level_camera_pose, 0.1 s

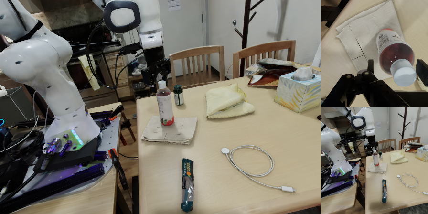R -49 284 618, 0 100 -1, 64 1 76, 66. Camera 480, -9 52 85, 99 17 0
R488571405500600499564501576066

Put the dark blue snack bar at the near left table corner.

R488570405500600500564500576066
